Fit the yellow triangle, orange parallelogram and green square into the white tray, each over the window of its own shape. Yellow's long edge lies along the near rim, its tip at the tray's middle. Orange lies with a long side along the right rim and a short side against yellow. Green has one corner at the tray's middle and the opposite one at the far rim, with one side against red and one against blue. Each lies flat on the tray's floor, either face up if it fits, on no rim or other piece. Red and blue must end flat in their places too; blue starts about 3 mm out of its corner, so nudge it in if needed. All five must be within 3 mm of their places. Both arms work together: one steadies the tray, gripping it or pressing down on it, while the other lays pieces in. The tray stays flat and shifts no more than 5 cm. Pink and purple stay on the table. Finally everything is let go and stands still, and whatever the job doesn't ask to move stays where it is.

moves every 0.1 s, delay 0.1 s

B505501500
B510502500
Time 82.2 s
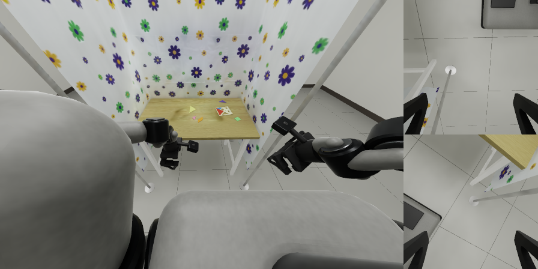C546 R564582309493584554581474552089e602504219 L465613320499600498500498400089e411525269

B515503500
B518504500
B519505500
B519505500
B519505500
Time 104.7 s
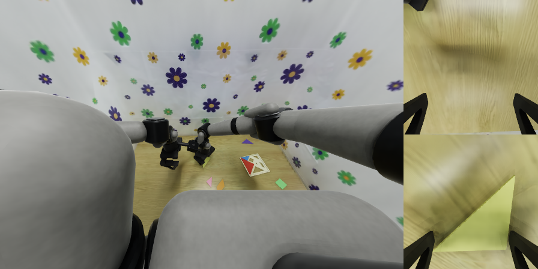C546 R507657341499600499561502579077e550551304 L471616318499600498498498400089e416528267

R523502506
R526501511e507491500
R529502513e507491500
R530501517
R528500519
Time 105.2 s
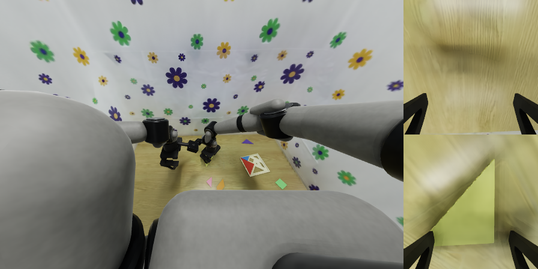C546 R517657346498600498561503579077e553548304 L471616318499600498498498400089e416528267

R523501518
R519501518
R505498511
R493494504
R481494499
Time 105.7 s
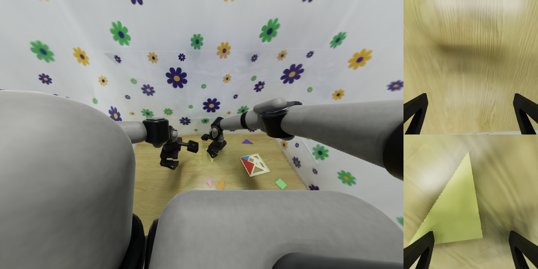C546 R525657353500600499562501578077e553547304 L471616318499600498498498400089e416528267

R483496501
R487498503
R491499502
R495501499
R495503499
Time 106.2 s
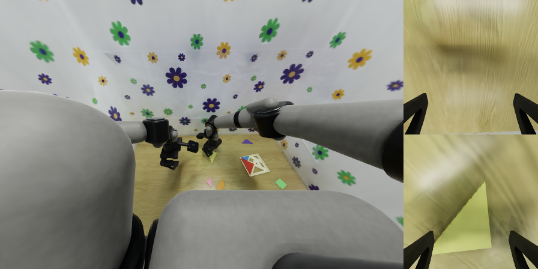C546 R518654355500600500561500579077e548547304 L471616318499600498498498400089e416528267

R496504500
R494504501
R494504500
R496504498
R499505497
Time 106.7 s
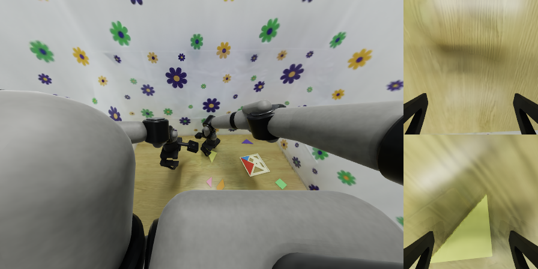C546 R516656356500600500561500579077e544549304 L471616318499600498498498400089e416528267

R500504498
R500502498
R500501498
R500501498
R500501498
R500501498
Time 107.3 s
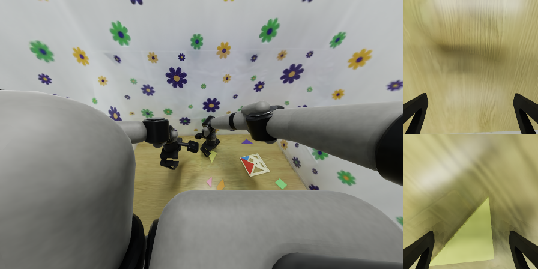C546 R516656356500600500561500579077e544549304 L471616318499600498498498400089e416528267

R501501498
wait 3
R502496500500505500500
R505493499501511500500
R508493499501517499500
R512494500500520499500
R511496501500520499500
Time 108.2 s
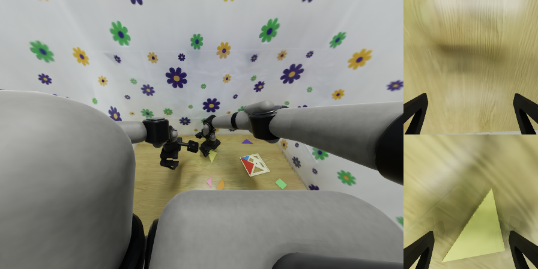C546 R516653354498600499576502565077e547550304 L471616318499600498498498400089e416528267

R513499500500520498500
R512503498500521499500
R511505499501521499500
R511507500501518499500e496499497
R510506501501514498500
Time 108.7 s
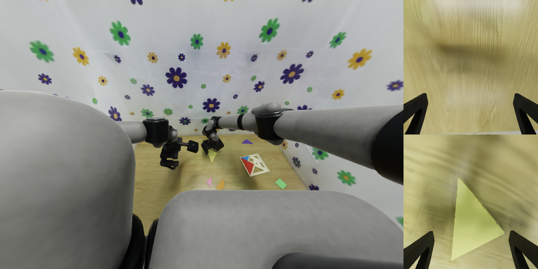C546 R521656352498600497594503534077e550551304 L471616318499600498498498400089e416528267

R502501504502508499500
R497498506502502500500
R498500505
R500500504
R500500502
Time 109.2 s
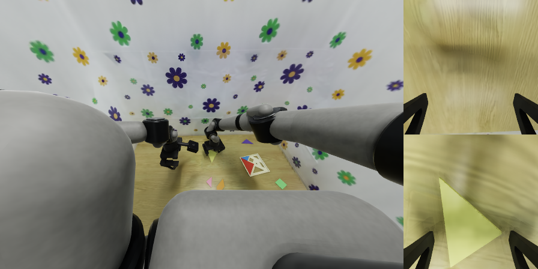C546 R521656353499600499596502528077e547551304 L471616318499600498498498400089e416528267

hold
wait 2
R501503501
R501506501501501500500
R502505500
R501503499
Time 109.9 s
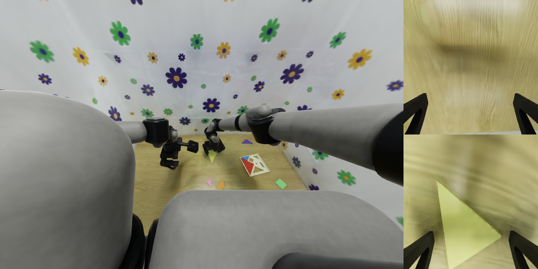C546 R521657353498600499596502527077e546552303 L471616318499600498498498400089e416528267

R502501501500500499469
R501500502500500499469
R501501501500500500480
R499501499500500500489
R500500500500500500489
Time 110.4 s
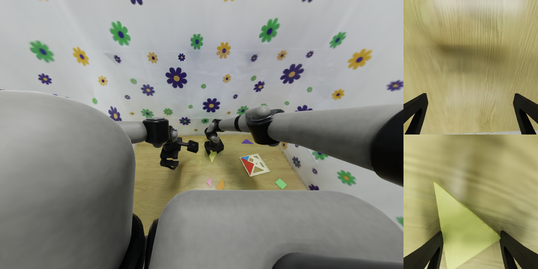C546 R521657353499600499596501527058e546552303 L471616318499600498498498400089e416529268

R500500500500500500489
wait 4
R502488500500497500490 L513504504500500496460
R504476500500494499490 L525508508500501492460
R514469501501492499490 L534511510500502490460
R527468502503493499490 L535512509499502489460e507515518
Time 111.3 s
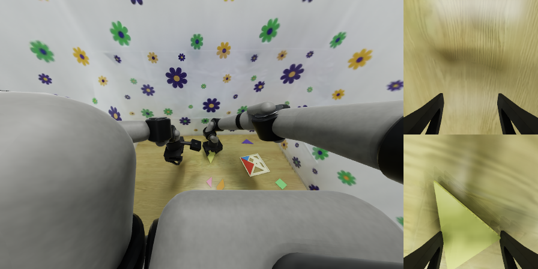C546 R519651351498600498593503536058e550547304 L478618320506600498498498400039e417533271

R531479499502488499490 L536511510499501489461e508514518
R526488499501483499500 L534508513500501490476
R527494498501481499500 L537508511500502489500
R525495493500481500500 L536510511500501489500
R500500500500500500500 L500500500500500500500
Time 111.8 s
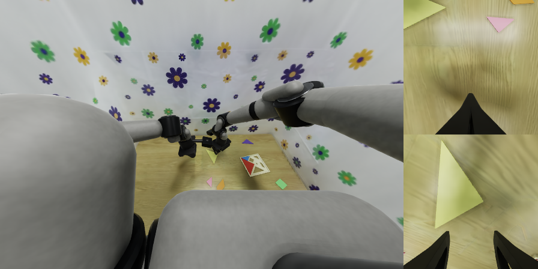C546 R531646347498600498579502561045e558536304 L495623325524597497495498400000e420540277

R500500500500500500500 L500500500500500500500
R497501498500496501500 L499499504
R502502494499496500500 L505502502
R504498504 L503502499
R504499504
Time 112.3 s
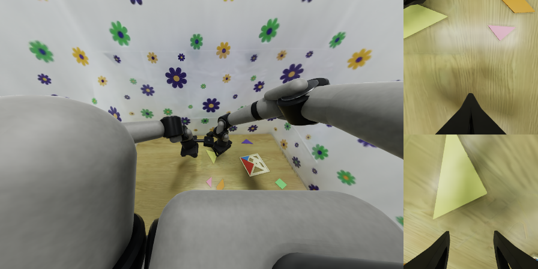C546 R530647345498600497578503562045e559535303 L495623325524597497496498400000e421542278

R504499504
R503499504
R503499503
R503499503
R502499502
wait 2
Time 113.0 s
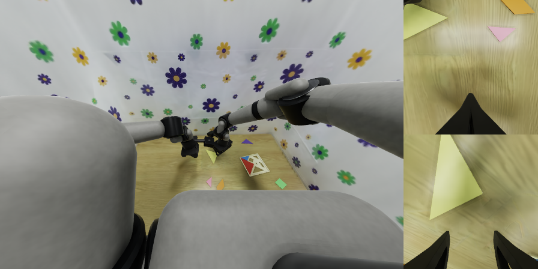C546 R531646346498600498579502562045e559535304 L495623325524597497496498400000e421542278

hold
hold
R492502504500507500533
R483505507500515500533
R479508507500518499521
R473510500499517500500
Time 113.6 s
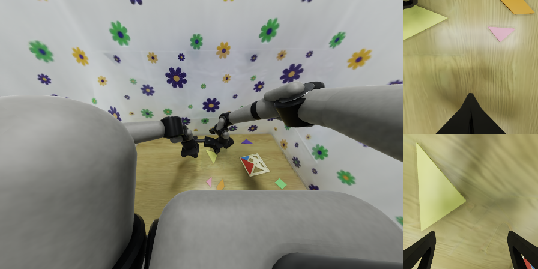C546 R530647352501600501589498546077e558538304 L495623325524597497495498400000e421542278

R481507497499509501500
R490509499500503501500
R491511500500501501500
R492512501500502500500
R489508498
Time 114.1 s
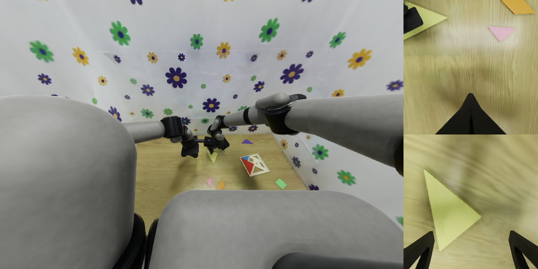C546 R526651352502600501593498536077e554544304 L495623325524597497495498400000e421542278

R491507497
R495507498
R495508498
R494508497
R493508496
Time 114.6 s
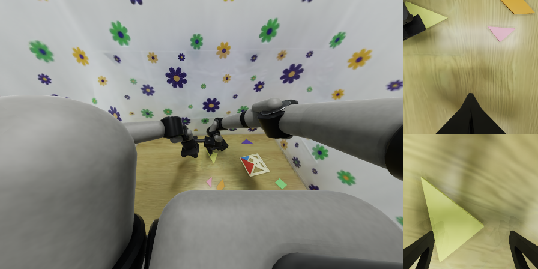C546 R526654353503600502593497536077e551547304 L495623325524597497495498400000e421542278

R493507496
R494505496
R493503497
R494502497
R494501497
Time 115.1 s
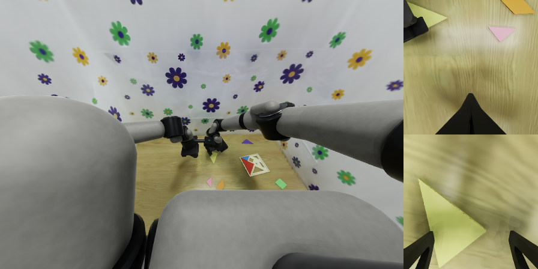C546 R525655353503600502593497536077e551548304 L495623325524597497495498400000e421542278

R494501497
R494501496
R495501497
R497501498
R497501499
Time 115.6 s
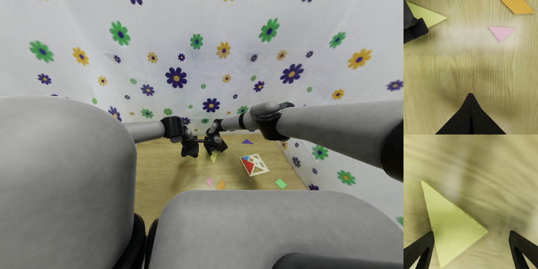C546 R525656352502600501593498536077e551548304 L495623325524597497495498400000e421542278

hold
hold
hold
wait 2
R498501499499499501500
R496502498
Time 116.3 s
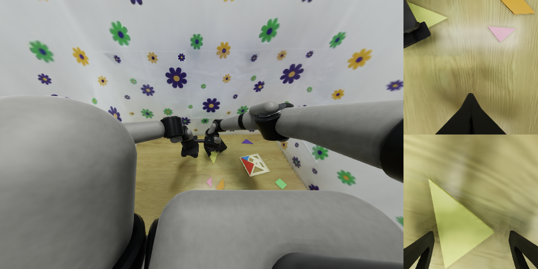C546 R524656352500600500593500537077e550549304 L495623325524597497495498400000e421542278

R496502499
R497503499
R499504501
R500504501
R499502500
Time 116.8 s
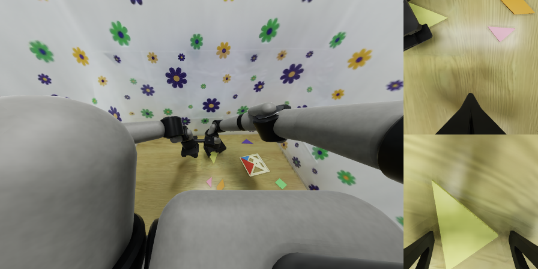C546 R523657352500600500593500537077e549550304 L495623325524597497495498400000e421542278

R498501499500500500469
R498500500500500500469
R499500500500500500480
R499500500500500500489
R500500500500500500489
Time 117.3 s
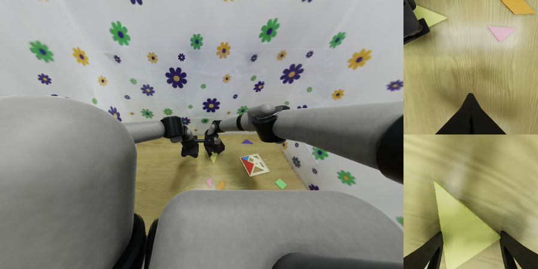C546 R522657351500600500593500538058e550549304 L495623325524597497495498400000e421542278

R500500500500500500489
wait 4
R501492500500498500490
R502484500499496500490
R508474499500493500490
R516469501501493500490
R524476499501490499490
R527484499502487499490 Le502492502
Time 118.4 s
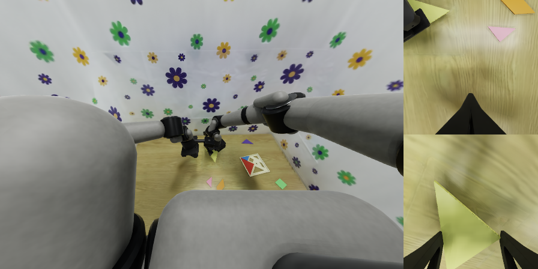C546 R524647349498600498587502549058e555540304 L495623325524597497495498400000e421542279

R528492496501483499490 Le502491502
R527494494501482500490 L499498502
R531496494501482500490 L509500504500501497500
R536497492501481500490 L517504505500501494500
R539497491500482500490 L526507508500500492500
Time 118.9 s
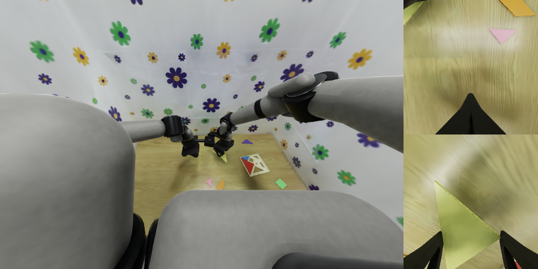C546 R537645345499600499566501575058e563530302 L498623327527596498495499400000e422543280

R538497490500482500490 L531512505498500491500
R537496491501482500490 L534511507498501489500
R536497489501482500490e531489489 L534510508499501489500
R537497488500482500490e534492488 L533511508499501490500
R538498488500483500490 L534511507499501490500
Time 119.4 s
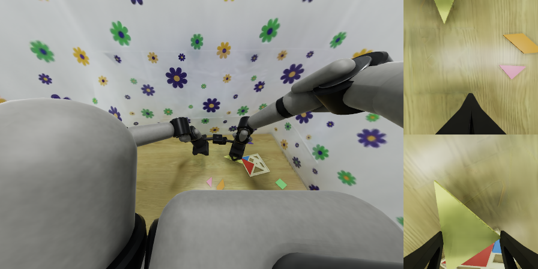C546 R554644339500600500538500593058e573523298 L513628331543590496493498400000e427553285

R537500486499482500490 L534510508499501489500
R537498487499482500490 L533510509499501490500
R535496490500482501490e529493484 L533511509499501490500
R535497488500481501490e532495482 L534510508499502490500
R533499488500483501490 L534509508499502490500
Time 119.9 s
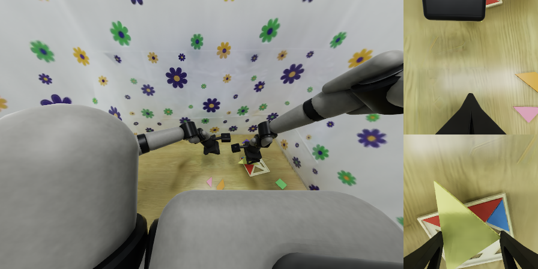C546 R572644334500600501504499600058e583519292 L529632336558581494491499400000e434565288

R527501487500482500490 L534509507499502490500
R522502489499484500490 L535509506499502489500
R521501493500486500490e519502488 L534510506499501489500
R521507494500493500490e523509488 L534510506498501490500
R522514491 L534510507498502490500
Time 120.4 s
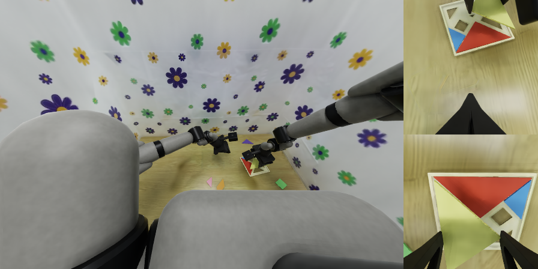C546 R583645331500600502478498597058e591520287 L545637341571570492489499401000e444576290

R512518489 L536508507499502489500
R503516495 L535508506499502487500
R499511500e511513497 L533510504499502488500
R499509501e513512495 L529512504499502491500
R501506497 L521507501499502494500
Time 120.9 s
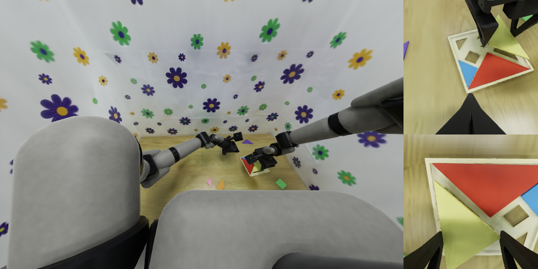C546 R583651330499600502478498598058e595525286 L560642345582556489487500401000e457585290

R507506492 L515507501499501497500
R504505495 L511510502
R503503497e509506495 L510511501
R502502498e510505494 L507509498
R503501496 L504507499
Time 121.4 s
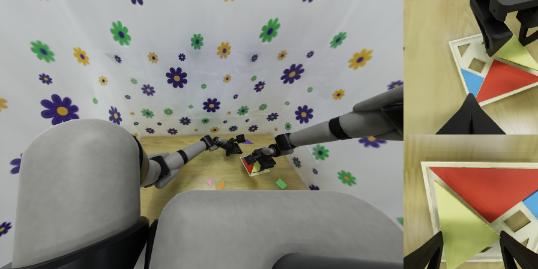C546 R585653328500600500478500598058e598527285 L565646346584553488486500401000e464587291

R502501496 L501508499
R502501496 L501505499
R501501497 L502504498
R501501498 L502503499
Re506503496 L502504499
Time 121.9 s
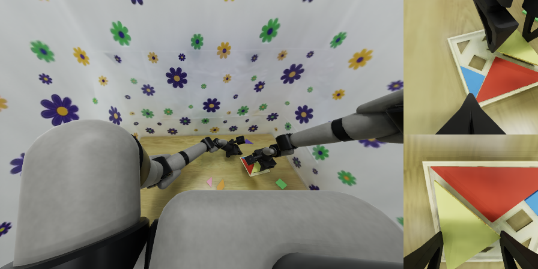C546 R585653328500600500479500598058e599528284 L565649346584553488486500401000e465588290

Re507503495 L501504499
L501503499
L502503499
L502502499
L502501498
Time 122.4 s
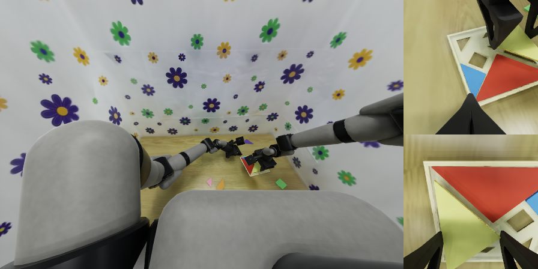C546 R585653328500600500479500598058e601529283 L565651346584553488487500401000e466589290

hold
hold
hold
hold
hold
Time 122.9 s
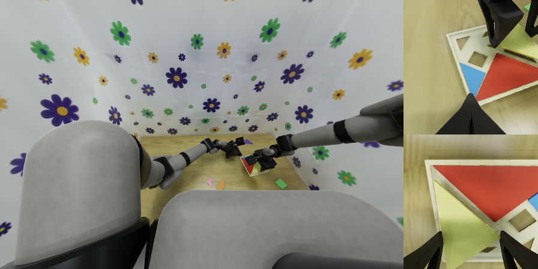C546 R585653327500600500479500598058e601529283 L565651345584553488487500401000e467589290

hold
hold
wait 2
R501502499 L500504501
R502504499 L501508501
R502504499 L501507501
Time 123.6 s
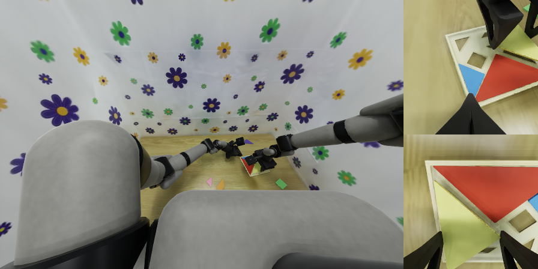C546 R585654327500600499479501598058e601529283 L565652345584553488486499401000e467589291

R500504500 L500505500
R500504502 L499505501
R500503502 L499505501
R501502503 L499505500
R501501503 L500504500
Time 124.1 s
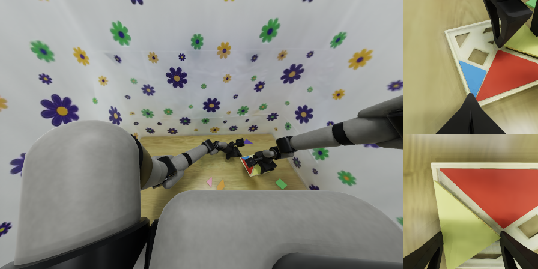C546 R586656325500600498479502598058e601530283 L566653345584553488486500401000e469589291

R501501503 L499505499
R500500503 L499506499
R501500503 L499505499
R500500503 L499504500
L499504499
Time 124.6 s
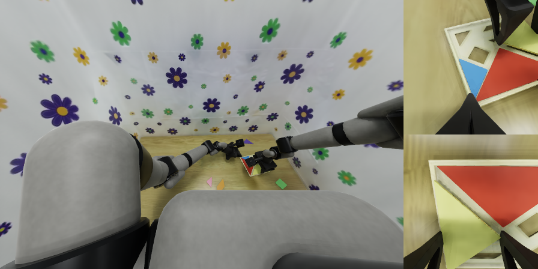C546 R586656326500600499480501598058e601530283 L566655346584553488486500401000e470589291

L499504499
L498504499
L498504499
L498504499
L498504499
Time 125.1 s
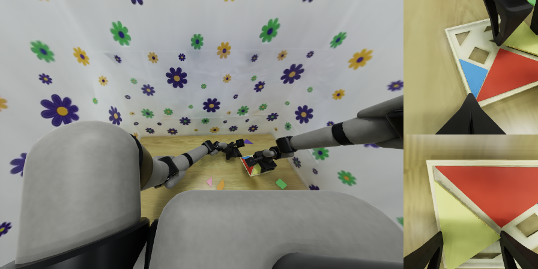C546 R586656326500600499479501598058e601531283 L566655346584553488486500401000e470589291

L498504499
L498504499
L498503499
L498503499
L499502499
L500502499
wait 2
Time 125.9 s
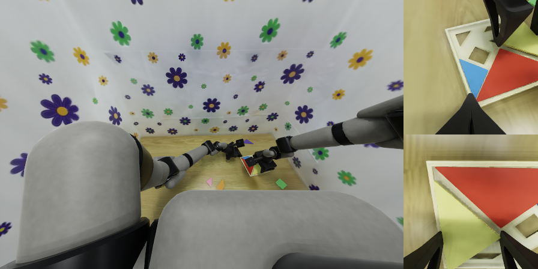C546 R586656326500600499479501598058e601531283 L567655346584552488486501401000e470589291

hold
hold
R501500500500501500490
R501500500500502500490
hold
R501500501
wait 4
R500500500499500500514
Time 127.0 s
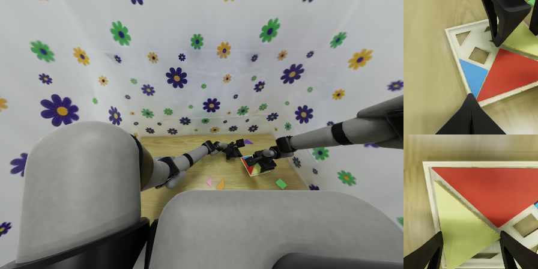C546 R586656327500600499480501598058e601531283 L567655346584552488486500401000e471589291

R500500500500500500512
R500500500500500500509
hold
hold
hold
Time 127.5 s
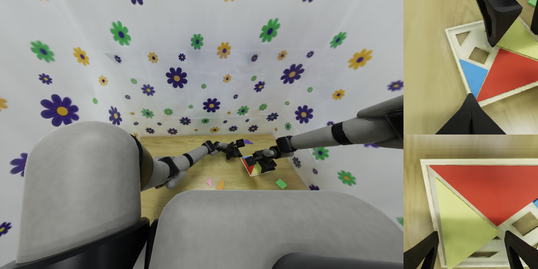C546 R586656327500600500480500598068e601531283 L567655346584552488486500401000e471589291

R505497502
R511494505
R515495515
R518497524
R512499519
R505502513
R499505511
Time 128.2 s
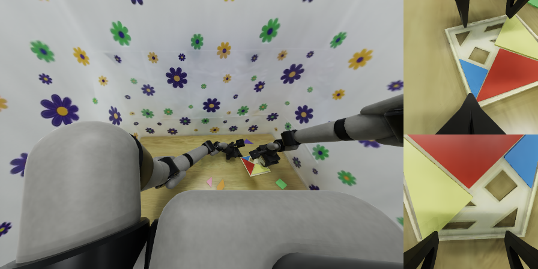C546 R593654335500600500482500598068e600532284 L567655346584552488486500401000e471589291

R503505514
R502502510
R499503505
R498506500
R498505498499500500500
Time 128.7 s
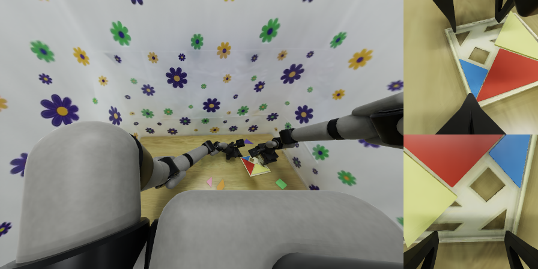C546 R594655339500600500482500598068e599534286 L567655346584552488486500401000e471589291

R496502497
R494501496
R493501495
R495500496
R496500497
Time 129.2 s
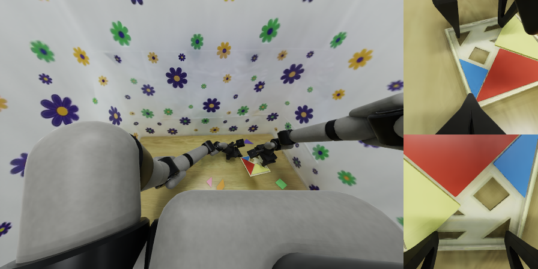C546 R592656338500600499482501598068e599535286 L567655346584552488486500401000e471589291

R496500497
R497500498
hold
hold
hold
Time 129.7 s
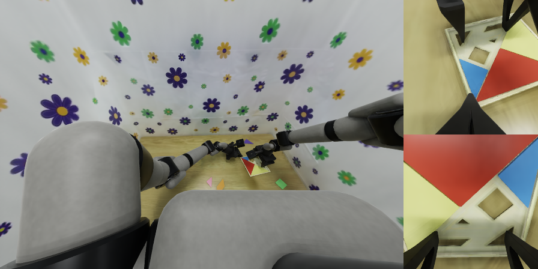C546 R591657337500600499482501598068e600533285 L567655346584552488486500401000e471589291

R504488501
R508477503500498500500
R514472496501496500493
R520474486501495499493
R521484472500492499495
R519491470500489500500
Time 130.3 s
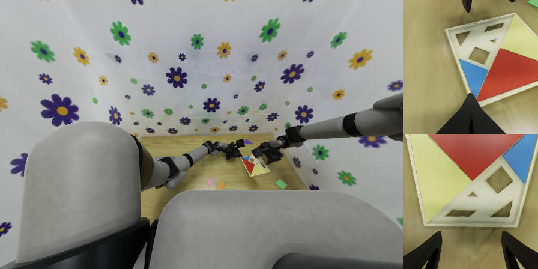C546 R596646332500600500474500597061e602525280 L567655346584552488486500401000e471589291

R516496467500489501500
R516497468500491500500
R515497469501492500500
R514498469501491500500e514494475
R514500468500490501500e515497474
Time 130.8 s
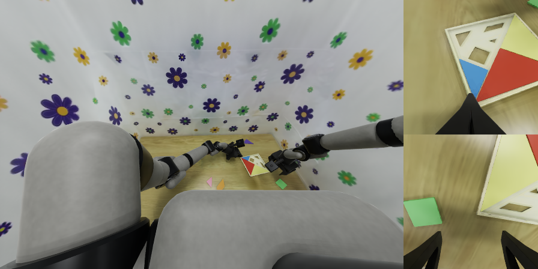C546 R604645315501600500457500590061e606520271 L567655346584552488486500401000e471589291

R515502469499491501500
R510502478499493500500
R506506483500497500500
R504509488e508508491
R505511489e509510491
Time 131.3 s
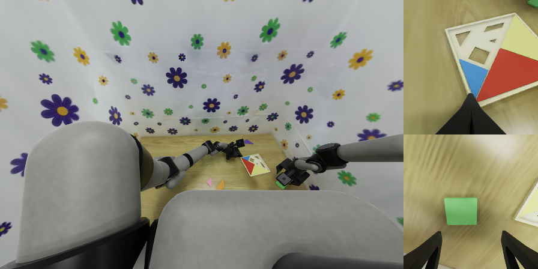C546 R608647306500600501448499586061e610520265 L567655346584552488486500401000e471589291

R505509488
R503508494
R500508499
R499509501
R500509501
